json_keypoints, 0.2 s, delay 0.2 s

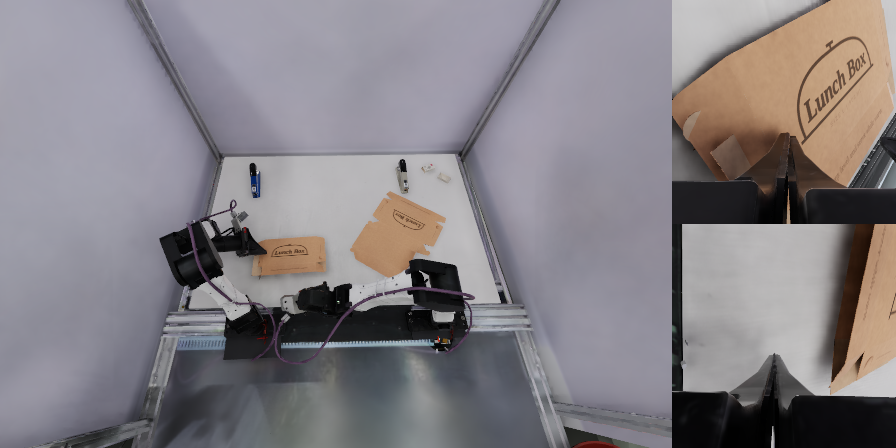R 106 107 38, 41 52 -75, 84 12 53, 0. L 262 301 35, 31 -77 -55, -18 -62 77, 0. Camera -140 39 951, 49 -1 -87, -3 -100 0
{"right": {"points": [57.2, 44.7, 128.1, 97.6, 105.9, 32.5, 114.3, 108.2, 43.2]}, "left": {"points": [225.1, 393.9, 101.6, 260.3, 294.8, 43.0, 263.9, 307.1, 27.7]}}

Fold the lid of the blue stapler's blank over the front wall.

{"right": {"points": [71.1, 33.5, 161.3, 108.7, 101.9, 69.6, 126.1, 102.7, 79.5]}, "left": {"points": [213.1, 391.8, 76.9, 240.5, 292.3, 14.9, 242.8, 304.7, -0.6]}}
